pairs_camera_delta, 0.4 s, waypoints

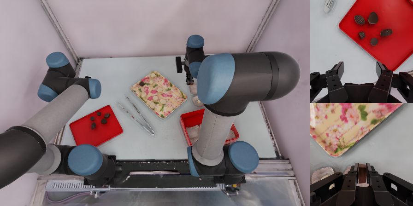R 194 -127 1087, 4 52 86, -4 -85 52, 13. L -375 -22 982, 4 52 86, -33 81 -48, 59. Camera 960, -4 -51 -86

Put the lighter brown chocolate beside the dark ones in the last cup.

R: position x=+46 y=+10 z=-12 rotation rx=+0.3 ry=-2.3 rz=-3.8 grip=-13 | L: grip=+1
